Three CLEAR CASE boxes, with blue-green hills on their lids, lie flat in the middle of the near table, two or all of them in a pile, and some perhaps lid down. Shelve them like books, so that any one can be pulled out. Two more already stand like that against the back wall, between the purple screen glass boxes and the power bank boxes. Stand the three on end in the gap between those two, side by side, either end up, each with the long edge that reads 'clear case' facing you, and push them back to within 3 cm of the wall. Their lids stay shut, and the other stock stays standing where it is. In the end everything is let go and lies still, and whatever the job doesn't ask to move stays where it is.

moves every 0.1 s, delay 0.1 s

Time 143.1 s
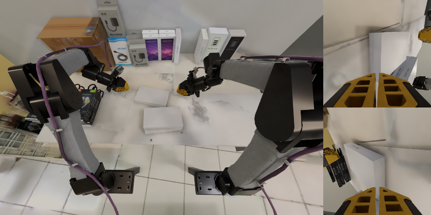C564 R518616328421561509558578474000 L456616333581558493558419496000

hold
R494507498500502501500
R489514497500504501500
R486516498501504501500 L505507501503502499500
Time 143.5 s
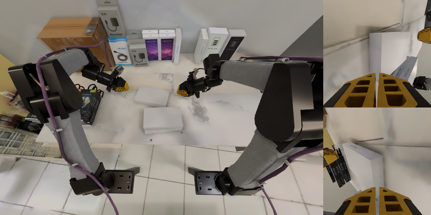C564 R519621324421561507556576467000 L456616333581558493558419496000

R486508505505503500500 L508512502504503499500
R486501510508502500500 L510516503505504498500
R488500511508502500500 L511519503506505498500
R491498510508501499500 L509516502506504498500
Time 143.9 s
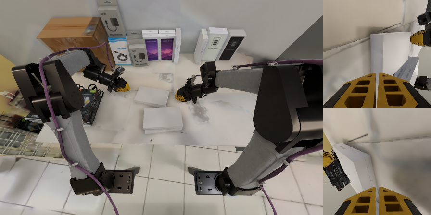C564 R516625324421561509555576465000 L457619333581558491558419494000

R492497510508500499500 L507513502506503498500
R493497509507500499500 L506512502506502498500
R493499507507499499500 L506513503506502498500
R493501506506499498500 L507514502505502498500
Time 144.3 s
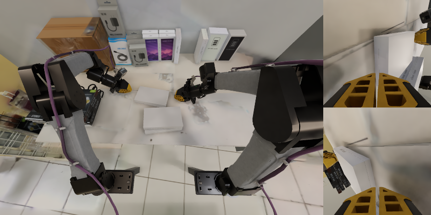C564 R516625324421560511554577465000 L458622333581559491558419491000

R493501506506499498500 L508514502505503498500
R493501506506499498500 L507512502505502498500
R493501505505499499500 L506509501504502498500
R494500505505499499500 L505507501504501498500
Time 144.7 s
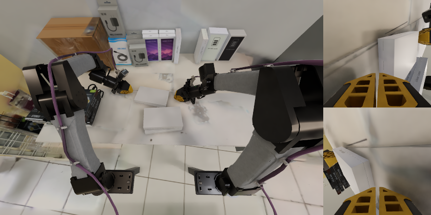C564 R516626325421560512554577466000 L459624333580559491558419490000

R494499505505499499500 L505505501504501498500
R494499505505499499500 L505505501503501498500
R494499505505499499500 L505504501503501498500
R495499505504499499500 L504503501503501498500
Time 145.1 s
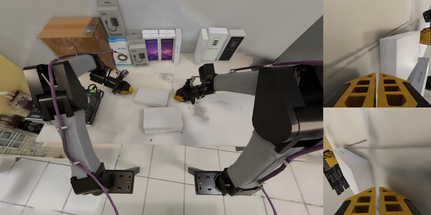C564 R515626325421560513554577467000 L459625333580559491558419488000

R497499504503499499500 L503502501502501498500
R499499503
R500499502
hold
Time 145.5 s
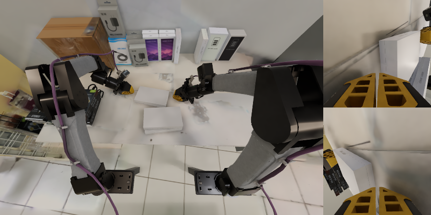C564 R514626326422561514555578469000 L460626334581558492556418486000

hold
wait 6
R491499497501497500500 L507499499500502500500
R483499493501495500500 L513499498500503500500
R484499493501495500500 L513499498500503500500
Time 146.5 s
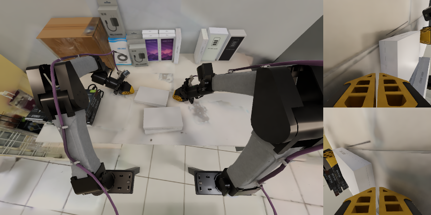C564 R512626325422561512556578470000 L461626333581557491556418486000

R485499493501495500500 L514498498500503500500
R489499495501496500500 L512498498500503500500
R489499495500497500500 L510498498
R489499495500497500500 L509499499500502500500
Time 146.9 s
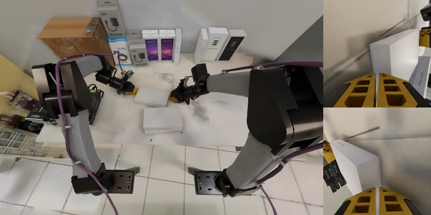C564 R507626322421561508557578473000 L465626333581557487555418483000

R493499497 L506499499
R493497499501498501500 L507497499
R491495499502497502500 L510497498499501499500
R489493499502497503500 L512496496499501498500
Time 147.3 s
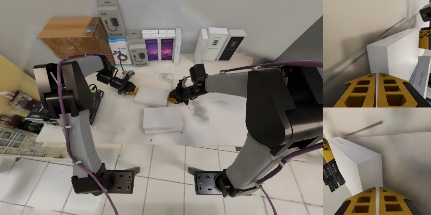C564 R507626322422562507558577474000 L466626332581557487555418483000

R487491499503496504500 L515495496498502497500
R487491499503496504500 L515495495498502497500
R487491499503496504500 L515495496498502497500
R487491499503496504500 L515495495498502497500
R487491499503496504500 L514495496498502497500
R488491500503496504500 L515495496498502497500
R488492500503496504500 L515495495498502497500
R488492500503496504500 L514495496498501497500
R488491500503496504500 L514495496498501497500
R488491500503496504500 L514495496498501497500
R488491500503496504500 L514495496498501497500
R488491500503496504500 L514495496498501497500
R488492500503496504500 L514495496498501497500
R488492500503496504500 L514495496498501497500
R488491500503496504500 L514495496498501497500
R483488500504495506500 L520493493497502495500
R479484500506493508500 L526491491495502494500
R478472501506493508500 L526479492495502493500
R478461502506493509500 L526467492495502492500
R478451502513488509500 L526456492501503491500
R478441502519484510500 L525447489507505489500
R479441501525480510500 L525448485511506489500
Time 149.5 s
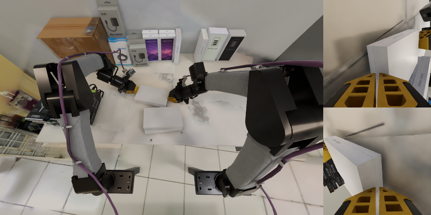C564 R507625322423564506561575476000 L466625334580558488555419478000

R480441500529478511500 L525445483516507488500
R480442499532477512500 L526446483519507488500
R481442501534476513500 L526449485522507487500
R482443502534476513500 L528453486523508487500
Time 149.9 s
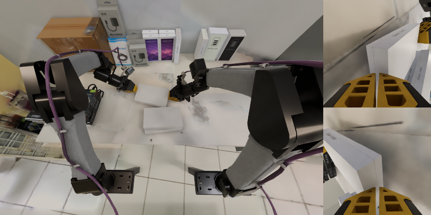C564 R508622321425566504566575497000 L466619331580560492553424462000

R483443503535476513500 L529454487524508486500
R484444502535476514500 L530453487525509486500
R485444501534476514500 L532452487526509486500
R486444501534476514500 L533452487527509486500
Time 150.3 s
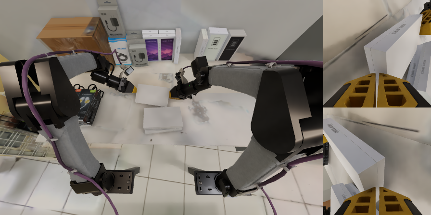C564 R509619321425566504564571528000 L467616328579561499549435443000

R486444500534476514500 L534453488528510486500
R487445498533476515500 L535454489529511486500
R486445496533476515500 L535455489530512486500
R486446496532477515500 L534456489530512487500
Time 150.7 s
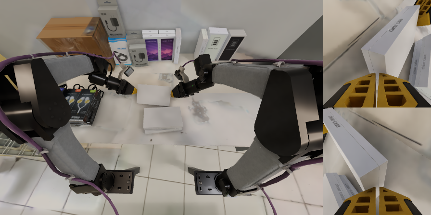C564 R511617322425566505559563550000 L468613326579560506546447429000

R485447495532477515500 L534457488531512488500
R485447494531476516500 L533458489531512489500
R484448492531476516500 L533459490532513489500
R483448491530476516500 L532459491533513490500
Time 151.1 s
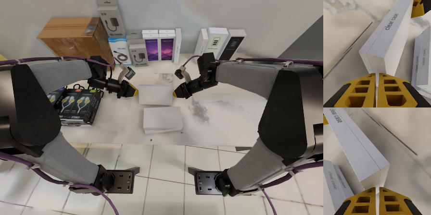C564 R514615323425566507548546574000 L471611323579560513540466415000

R482449490529476516500 L531460492533514490500
R480450488529476517500 L529462492534514491500
R479450487528475517500 L528462494535514492500
R478452486528475517500 L527464494535514493500
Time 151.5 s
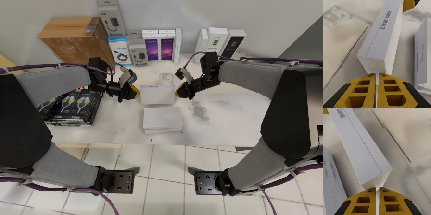C564 R516614323425566509537530588000 L473610320579559518535481408000

R477454485527475518500 L526464497537514494500
R475455484526475518500 L524465499538514495500
R474456483526475519500 L522466500539514496500
R476459485519480519500 L518468505533511495500
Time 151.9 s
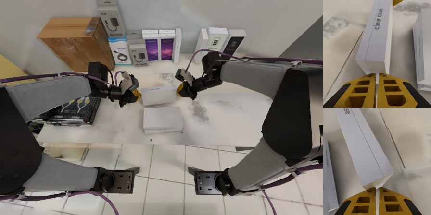C564 R517614324426566510521509597000 L475611317579557523528500404000

R479463486513485520500 L514469509528509494500
R480467484507489519500 L512471512523507495500
R480470483503492518500 L510473512520505496500
R481474482501493516500 L510476510518504496500
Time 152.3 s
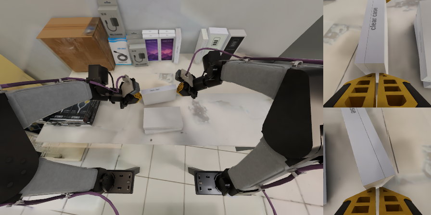C564 R517614326425565513514497599000 L475612317579556526525510404000

R482477481499494515500 L509479510517503497500
R483478481499494513500 L508480510516503498500
R484481481498494512500 L507483510514502499500
R484481481498494512500 L506483509514502499500
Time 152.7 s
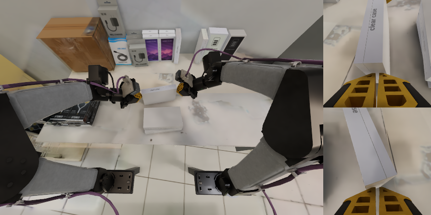C564 R517614326425564514514496599000 L475612318578556527524512404000

R484481481498494512500 L507483508513502499500
R484481481498495512500 L507483508513502499500
R484480481497495512500 L506483508513502499500
R484480481497495512500 L506483508512502499500
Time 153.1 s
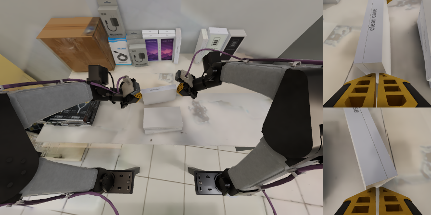C564 R517615326425565514514495599000 L475612318578556528524513404000

R484480481497495512500 L506483507512502499500
R484480480497495512500 L506483507512502499500
R484480481497494512500 L506483508512502499500
R484480481497495512500 L506483507512502499500
R484479481497495512500 L506483507512502499500
R484480480497495512500 L506483508512502499500
R484480480497495512500 L506483508512502499500
R484480481497495512500 L506483507512502499500
R484480480497495512500 L506483508512502499500
R500500500500500500500 L500500500500500500500
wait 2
R499498499 L500498502
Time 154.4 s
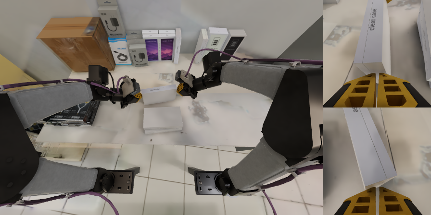C564 R517615327425565514514494599000 L475612318578556527524513404000

R499498498 L500498502
R499498498 L500498502
R503499498 L496497501
R507499499 L492498501
R511498500 L488496500
R516497501 L483495499
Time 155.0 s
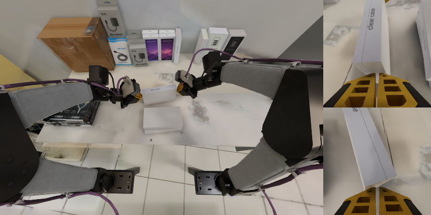C564 R517614327425565515513492599000 L475612317579556526522514403000

R520495502497501502500 L479492500
R523495500496502502500 L475490502
R520489498489504497500 L476491503494494501500
R513482496481505493500 L479493502486491501500
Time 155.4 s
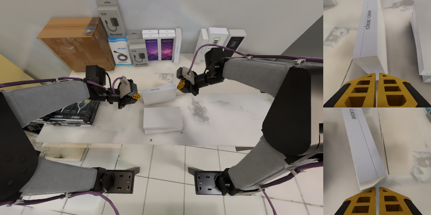C564 R519611329424564515511490599000 L472610316580555525522512403000

R509486495482505493500 L484496501487492501500
R509490490480506490500 L484500499484490501500
R509499483476507488500 L483502498482489501500
R509499485475507487500 L482501500482489501500
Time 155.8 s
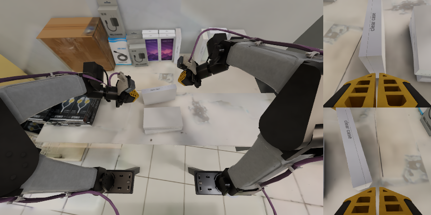C564 R518601332427567510511497599000 L472609316580556520524500403000

R511502487479507489500 L482501502486490502500
R515509486466523490500 L482501501482489502500
R517514485451538491500 L481501500478487503500
R516515488441551490500 L480501500474486503500
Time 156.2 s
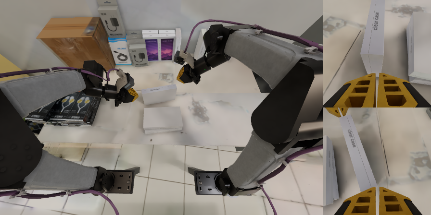C564 R517598331431572504523517596000 L471608316581557516529486405000

R515513490437558489500 L478502498472485503500
R515512489436562487500 L478503496470484503500
R516511489436564486500 L478504495469484503500
R517512489436566485517 L479503494469485504500
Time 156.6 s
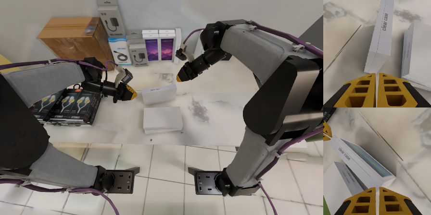C564 R517599331435576498565556552000 L469607317580559510537464415000

R517512489437568484517 L479502494468485504500
R517512488438569482532 L479502493468486504500
R517511488439569481519 L479501492468486504500
R517511489440570479529 L479502491468486503500
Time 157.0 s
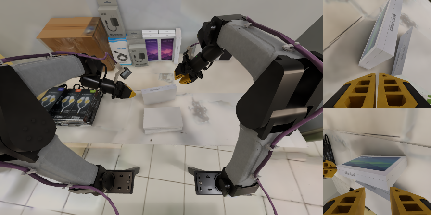C564 R517599331440580493578557474035 L468606317580560502544443431000

R518512489441570478520 L479501490468486503500
R519512488442571477524 L481502490475489504500
R520512487443571476513 L482502491482492504500
R520511486456553480507 L484502491488495505500
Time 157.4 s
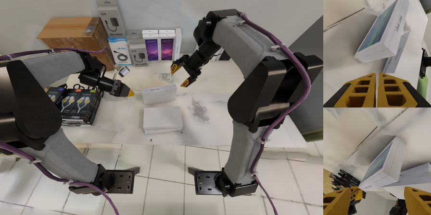C564 R516599332445583489547519414067 L467606316581559496548429448000

R520511486469535484500 L484502494492496505500
R520511486479520487500 L484503495494496505500
R519510488485512489500 L484504496494496505500
R518510489489508491500 L486503497496497505500
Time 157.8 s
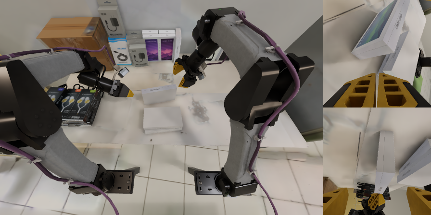C564 R517599331448584487524500403068 L465606315580559495551428453000

R518510489490506491500 L491502497497499504500
R516510490491504493500 L497501498
R513509491493502495500
R509507494495501497500
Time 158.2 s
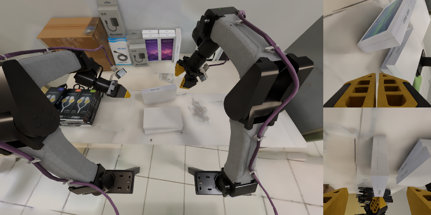C564 R519601329452586483521492402068 L462606314578562494554428456000

R507504496497501498500
R505502497
R503501497
R501499498
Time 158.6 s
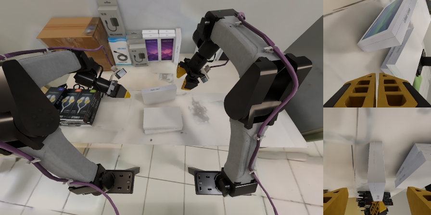C564 R521602329454587482519490402068 L462606314578562494554428456000

R500498498
R499498498
R499498498
R499498498
R499498498
R499498498
R499498498
R499498498
R499498498
R491505497500499501500
R485511495
R484511497
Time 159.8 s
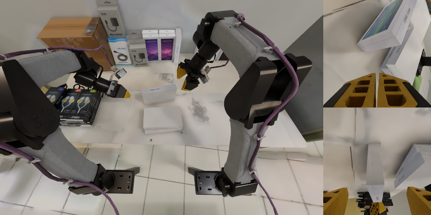C564 R521605326454586478519485403068 L462606314578562494554428456000

R480506504505499502496
R478501511510499503500
R478502514511499503500
R481501515512499503500
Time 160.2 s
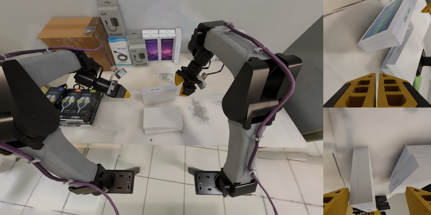C564 R519609323456585472519478404064 L462606314578562494554428456000

R480498516512499504494
R478498514512499504494
R476497513512498504500
R475498511512498504500
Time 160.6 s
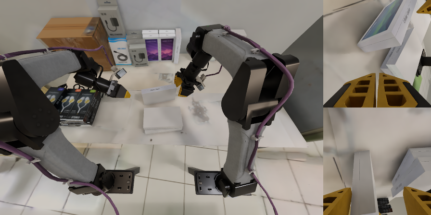C564 R518611323457586473518479404059 L462606314578562494554428456000

R474496511512497505500
R475494511512497506500
R475492512512497506500
R476491512511497506500
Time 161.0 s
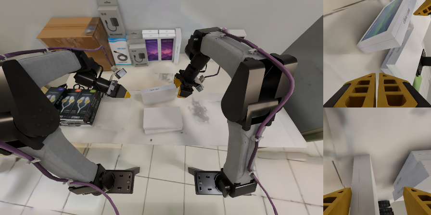C564 R517613323458587474517479404059 L462606314578562494554428456000

R476489512511497507500
R477489511511497507500
R477489512511497507500
R479489511511497507500
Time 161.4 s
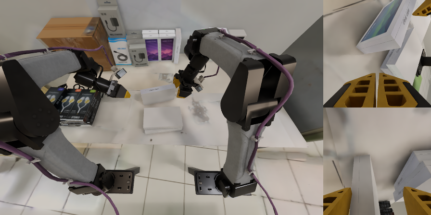C564 R515613323458587475518481404059 L462606314578562494554428456000

R484489510509498506500
R493491509507500505500
R499493509505501503500
R502496506503501502500
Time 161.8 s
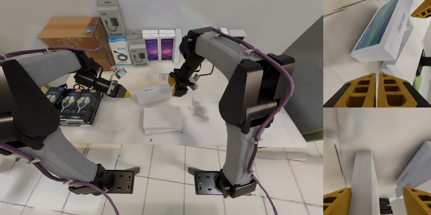C564 R511611325455587479522488403059 L462606314578562494554428456000

R503498505
R504499503
R504499502
R503499502
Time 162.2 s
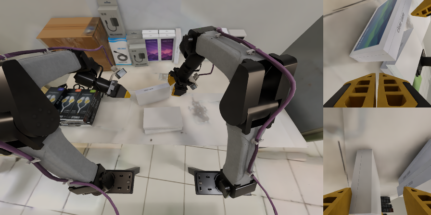C564 R510611325454586480521489403059 L462606314578562494554428456000

R503499501
R503500501
R503500501
R502501501
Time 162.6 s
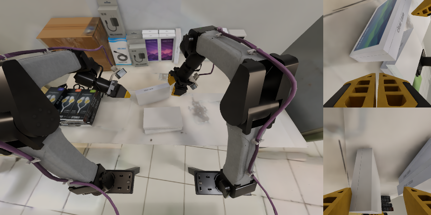C564 R510610325453586481521490403059 L462606314578562494554428455000

R502501501
R502501501
R502501501
R502501501
R502501501
R502501501
R509501502
R516501504
R515501507500500499521
R510502509499500498521
R501506508498499499525
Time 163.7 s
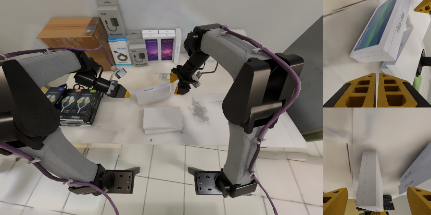C564 R514607329452586485520494402079 L462606314578562494554428455000

R495513506495497499514
R488523498492497498507
R482527491491497498500
R481524486491497499500
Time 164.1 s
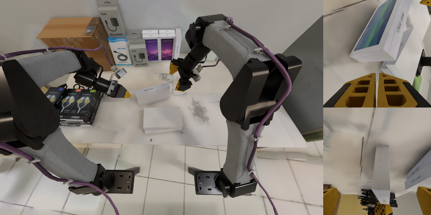C564 R513605333451586488521498402092 L462606314578562494554428455000

R478522486492498499500
R480522488492499499500
R483522490492500499500
R485521492492501499500
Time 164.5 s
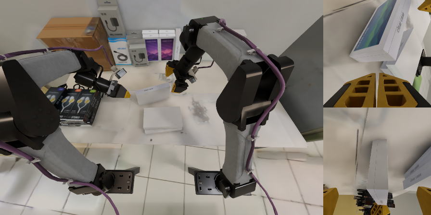C564 R508605331452586486524497403092 L462606314578562494554428455000

R485521493493501499491
R484521493493501499491
R483521493494501499495
R485521494494501499500
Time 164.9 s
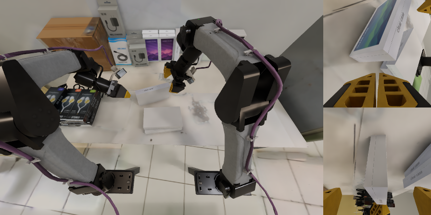C564 R505605330452586485524496403084 L462606314578562494554428455000

R488521495494501499500
R492521496494501499500
R493521496494501499500
R493521496494501499500
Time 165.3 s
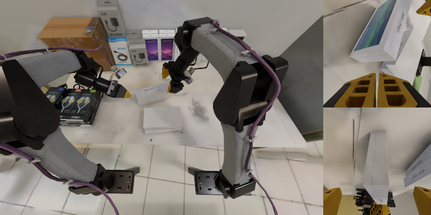C564 R504605329452586485524496403084 L462606314578562494554428455000

R493521496494501499500
R494520496494500499500
R496517496495500499500
R498511498497500499500
